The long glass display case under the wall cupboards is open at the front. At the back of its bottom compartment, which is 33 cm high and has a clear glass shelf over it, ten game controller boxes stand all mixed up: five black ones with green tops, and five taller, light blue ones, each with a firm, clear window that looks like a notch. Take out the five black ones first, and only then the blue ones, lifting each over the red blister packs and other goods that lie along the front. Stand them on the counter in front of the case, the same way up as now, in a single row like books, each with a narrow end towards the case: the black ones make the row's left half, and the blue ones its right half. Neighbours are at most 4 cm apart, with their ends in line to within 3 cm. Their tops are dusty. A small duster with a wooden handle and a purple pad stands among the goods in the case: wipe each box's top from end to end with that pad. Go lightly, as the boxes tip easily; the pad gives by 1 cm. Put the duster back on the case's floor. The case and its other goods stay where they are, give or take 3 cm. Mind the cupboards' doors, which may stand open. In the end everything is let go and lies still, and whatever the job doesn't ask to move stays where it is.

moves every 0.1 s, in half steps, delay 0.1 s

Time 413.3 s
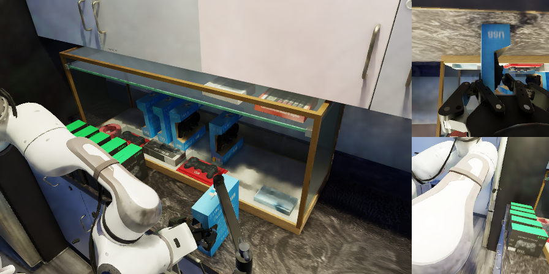C533 R490671396552544573418500558054e366579395

R504502499500500500507
R504502501
R502504500
R500504500
R500506500
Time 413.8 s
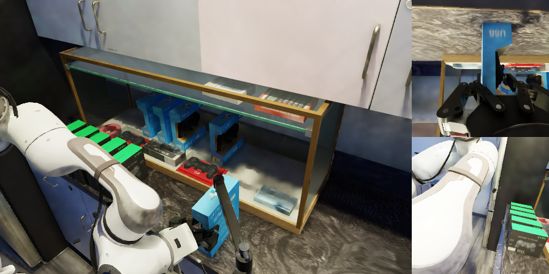C533 R491671396552544573418501558061e366579395

R498506500
R498506500
R498506500
R497486497
R497466495
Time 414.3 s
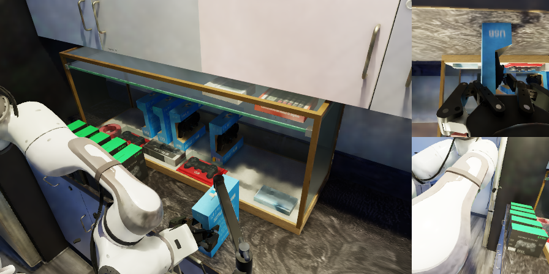C533 R491671396552543573418500558061e367577394

R495448493498500502505
R492436492498502502505
R487434493
R481436494
R477438493
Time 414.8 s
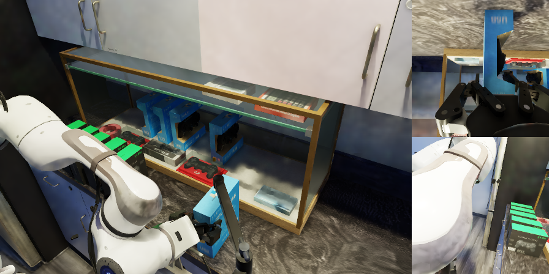C533 R492663394552544573418502557066e364574392

R475438492
R475438492501502506515
R477436495501502506515
R478436499501502506511
R479436503
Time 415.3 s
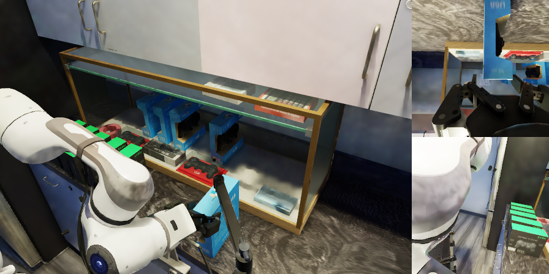C533 R491652392552545573418502557080e358571390

R481442520497500505500
R482450535494500507500
R486462552492500506500
R492470564490500506500
R494478570488500506500
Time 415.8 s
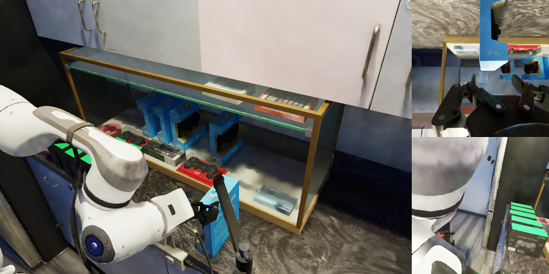C533 R490644395550547573418500557080e353570388

R496482573488500506500
R498490582487500505500
R500498592486500507500
R502504619484502507500
R503508642484504507500
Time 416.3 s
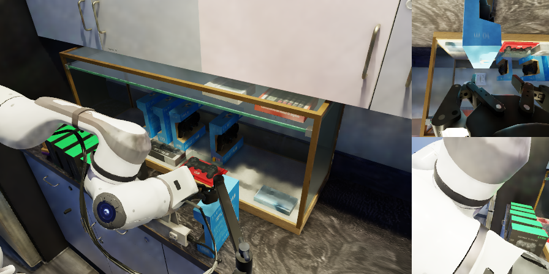C533 R490643408548551571417500555080e349572389

R504510667487504505500
R502514683487506505500
R504518685491506502500
R504524683496508499500
R510530674498508498500
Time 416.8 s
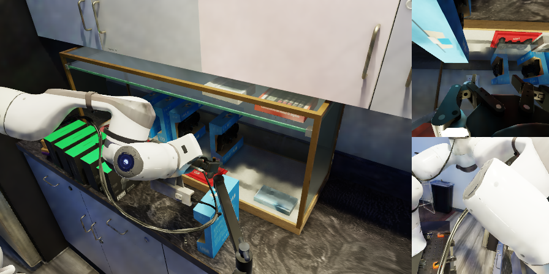C533 R491644438546556569417501555080e347579393

R516536667503508497500
R518538648505508497500
R518540631507506497500
R513538607505506497500
R509538590505506497500
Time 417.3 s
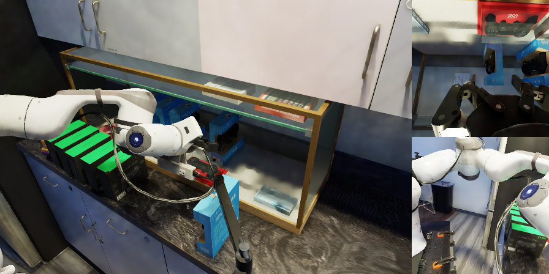C533 R492647466548553569418501557080e350588398

R504532562
R499528539
R497526522
R495524515
R493524513
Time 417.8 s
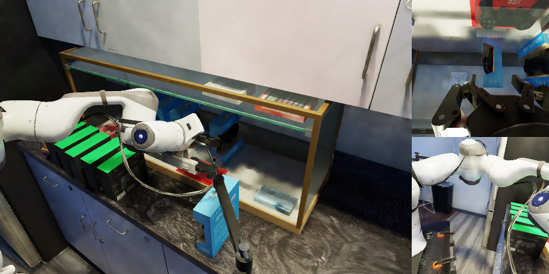C533 R494649473550551570418501557080e352594401

R491524512
R492524510
R492520506
R495512503
R496502501
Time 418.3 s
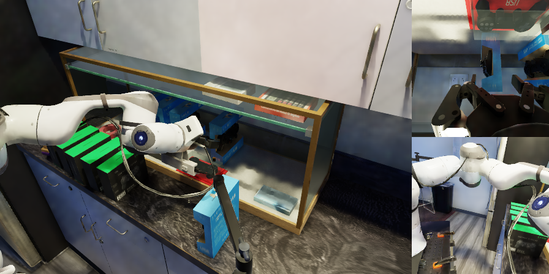C533 R494652475550552569419500559080e352597402

R496496499
R497490497
R498490498
R499492496
R497496497
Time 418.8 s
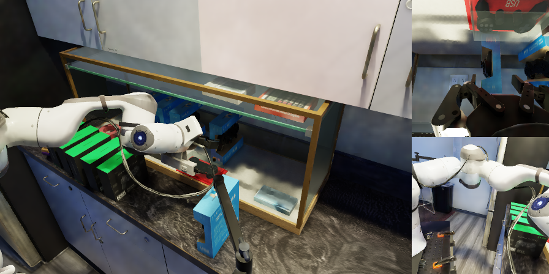C533 R494652475551552569419501559080e351599402

R497498497
R497500497
R497500497
R497500497
R497500497
R496500499
R496498499
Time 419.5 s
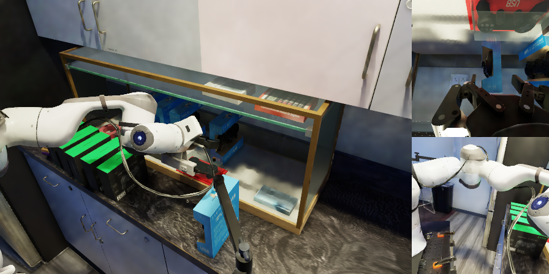C533 R494652475551552569419501559080e351598402

R496498501
hold
hold
hold
hold
hold
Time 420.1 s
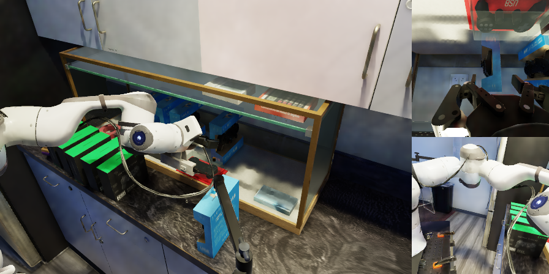C533 R493651475551551569420501559080e351598402

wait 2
R506508510
R514512520500498498500
R522516530
R531518538503498497500
R540520542
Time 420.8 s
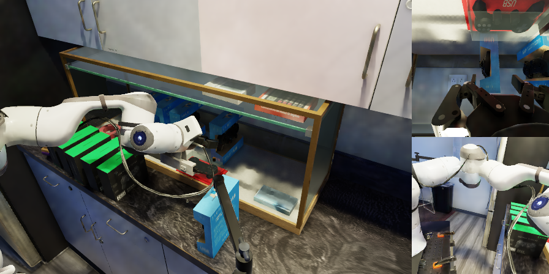C533 R493652477550552570419500558080e351598402

R546522543
R548524542503502495500
R550526544501504494500
R550530542502504492500
R550532542500506492500
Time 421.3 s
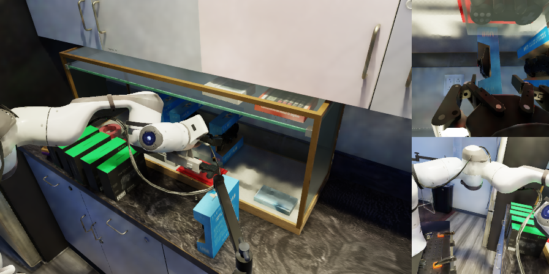C533 R496653483548549573417498556080e357600403

R547534537499506494500
R544534534499506494500
R541532530499508496500
R537530525499508496500
R531530517498508498500
